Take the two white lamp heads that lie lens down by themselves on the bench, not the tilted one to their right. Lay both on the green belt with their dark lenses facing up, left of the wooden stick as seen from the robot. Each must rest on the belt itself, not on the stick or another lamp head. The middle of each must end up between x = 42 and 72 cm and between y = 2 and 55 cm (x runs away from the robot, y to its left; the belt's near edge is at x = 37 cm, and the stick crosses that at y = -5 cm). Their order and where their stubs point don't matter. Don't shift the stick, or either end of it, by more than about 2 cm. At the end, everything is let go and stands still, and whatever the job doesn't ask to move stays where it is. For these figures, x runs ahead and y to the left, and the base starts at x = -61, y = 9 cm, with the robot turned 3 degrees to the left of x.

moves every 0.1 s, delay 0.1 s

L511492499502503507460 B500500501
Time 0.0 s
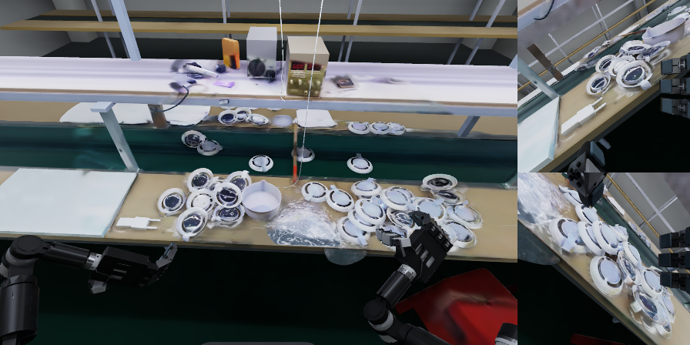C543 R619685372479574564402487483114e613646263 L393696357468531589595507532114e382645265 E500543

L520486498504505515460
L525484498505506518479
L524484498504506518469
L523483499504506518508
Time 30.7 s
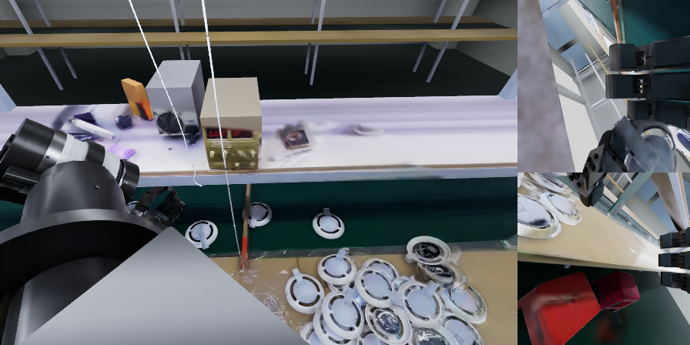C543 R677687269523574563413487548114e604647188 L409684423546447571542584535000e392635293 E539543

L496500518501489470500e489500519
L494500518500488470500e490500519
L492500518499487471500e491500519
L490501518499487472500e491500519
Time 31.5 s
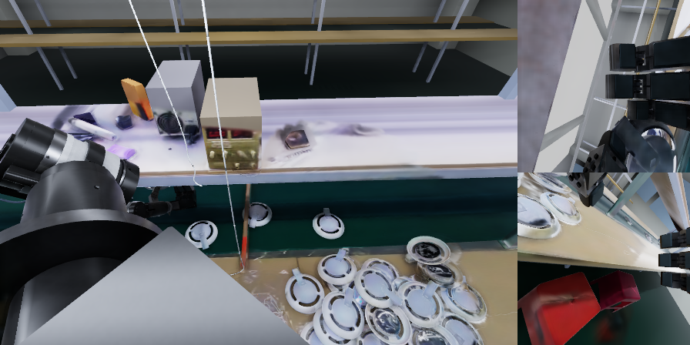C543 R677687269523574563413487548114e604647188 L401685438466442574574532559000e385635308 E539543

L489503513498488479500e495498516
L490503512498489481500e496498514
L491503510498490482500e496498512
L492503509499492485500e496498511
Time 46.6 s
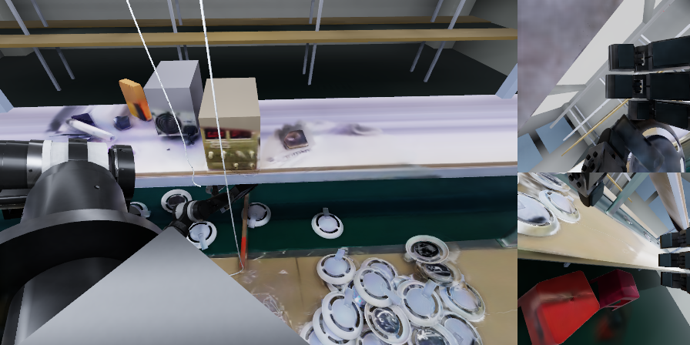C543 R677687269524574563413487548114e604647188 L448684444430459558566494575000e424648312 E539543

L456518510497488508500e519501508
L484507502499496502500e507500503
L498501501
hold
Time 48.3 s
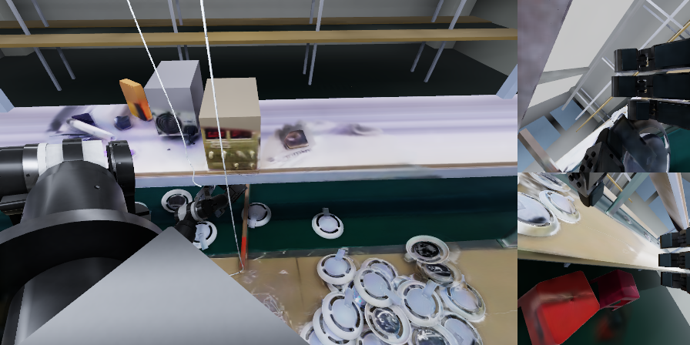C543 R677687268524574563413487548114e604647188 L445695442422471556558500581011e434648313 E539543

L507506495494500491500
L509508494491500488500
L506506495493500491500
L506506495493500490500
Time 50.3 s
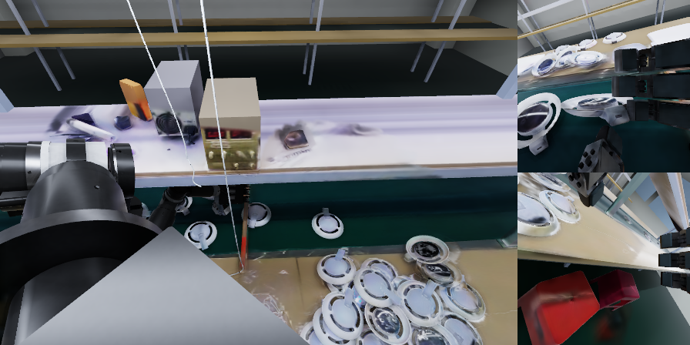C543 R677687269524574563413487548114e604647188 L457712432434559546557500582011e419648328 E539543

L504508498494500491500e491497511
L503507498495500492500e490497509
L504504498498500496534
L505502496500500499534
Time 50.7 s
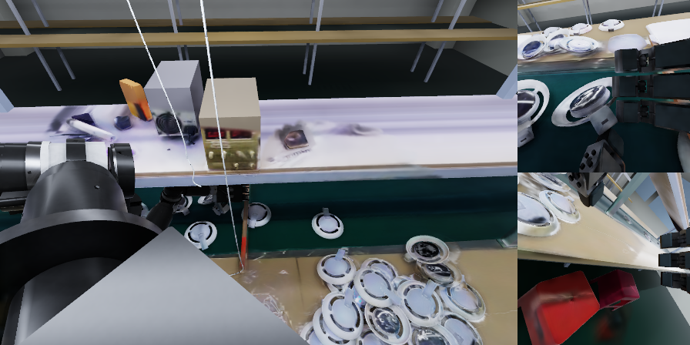C543 R677687269524574563413487548114e604647188 L459715432441569541557500582022e417647332 E539543

L506501495500500500512
L505501496
L504500497
L504500497e496499499
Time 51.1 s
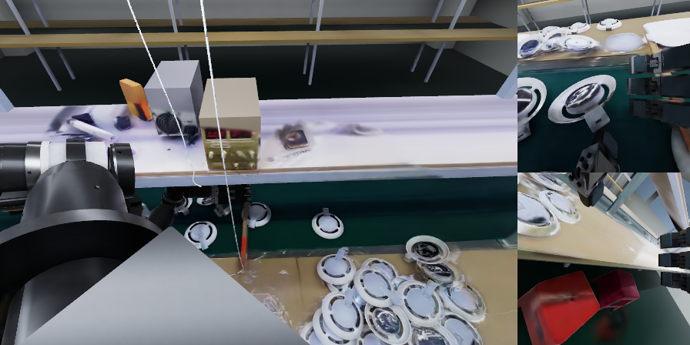C543 R677687269524574563413487548114e604647188 L461715430441569542558499582045e417647331 E539543

L503501498e495499500
L504493496
L506485495
L504490497
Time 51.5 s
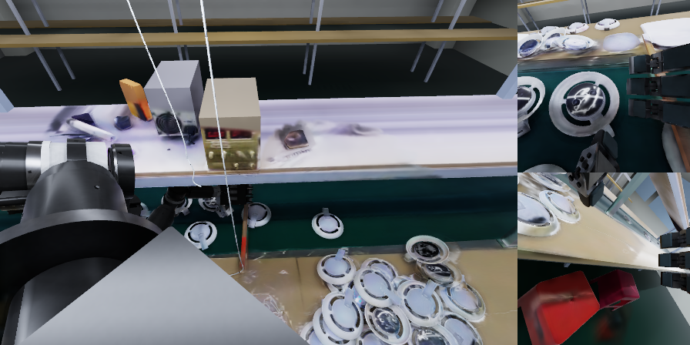C543 R677687269524574563413487548114e604647188 L463713428442569542558500581045e416647330 E539543

L501497500
hold
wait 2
L510488490498498493500
L520476482497496486500
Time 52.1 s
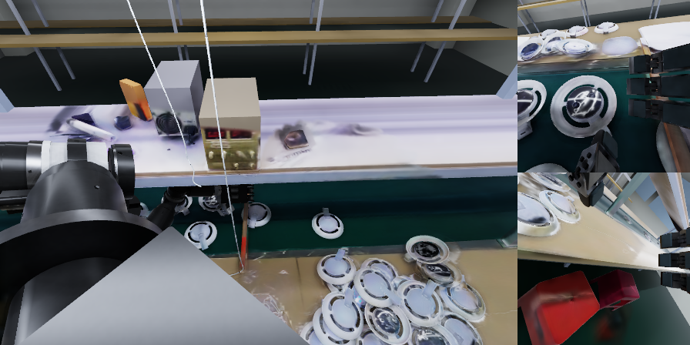C543 R677687268524574563413487548114e604647188 L465710428442570542557499582045e416647328 E539543

L524471478497495483500
L524471478497495483500
L524471478497495483500
L524471478497495483500e503499475
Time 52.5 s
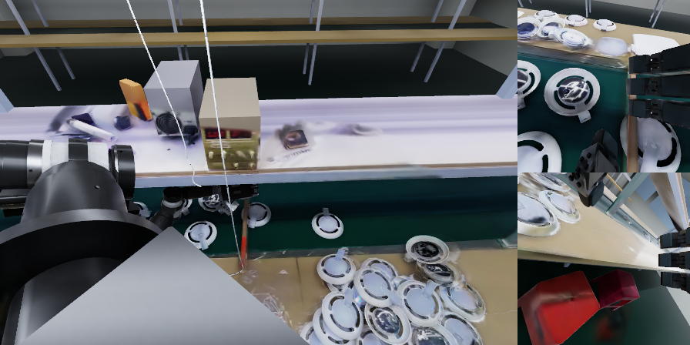C543 R677687268524574563413487548114e604647188 L475697418460585534549488586045e419648317 E539543

L524471478497495483500e503498475
L524472479497495483500
L514484487498497490500
L504495496499499497500
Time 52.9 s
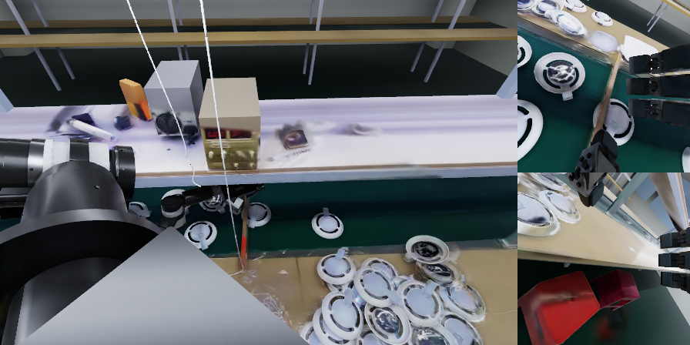C543 R677687269524574563413487548114e604647188 L484688410477593529541483589045e422647309 E539543

hold
hold
hold
hold
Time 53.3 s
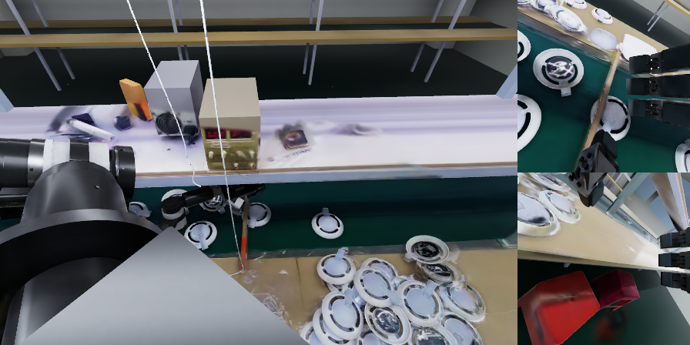C543 R677687269524574563413487548114e604647188 L484687410478593528541483590045e422647307 E539543

hold
hold
hold
hold
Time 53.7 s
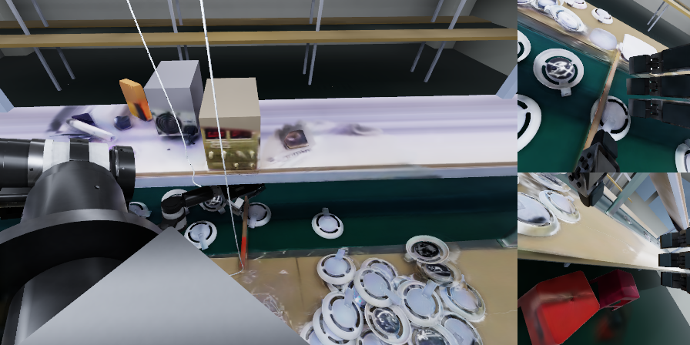C543 R677687268524574563413487548114e604647188 L484687410478593528541483590045e422647308 E539543

hold
hold
hold
hold
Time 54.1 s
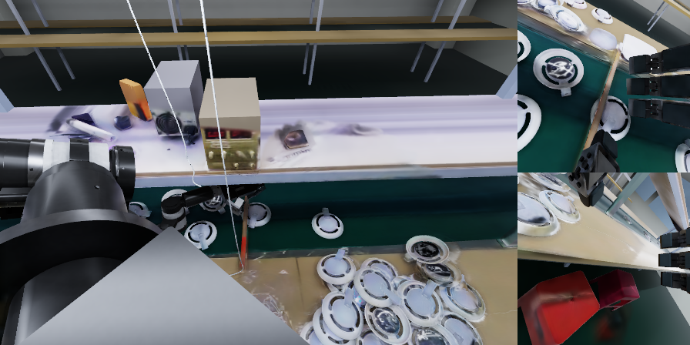C543 R677687268524574563413487548114e604647188 L484687410478593528541483590045e422647308 E539543

done
